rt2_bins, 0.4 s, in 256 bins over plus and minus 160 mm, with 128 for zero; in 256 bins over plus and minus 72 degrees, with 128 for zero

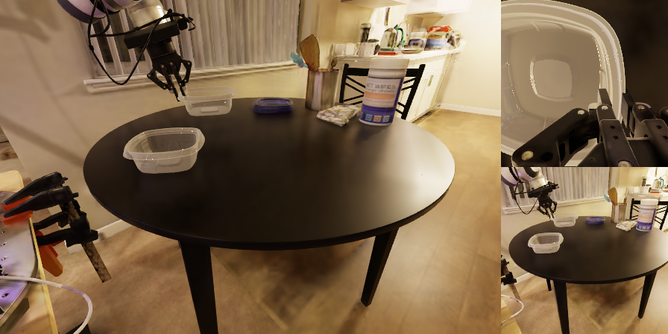R 548 129 124, 19 -14 -97, -79 57 -24, 15. Camera 198 -506 248, 62 62 -47, 70 -72 -2

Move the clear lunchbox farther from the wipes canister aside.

0 123 133 129 128 127 126 255
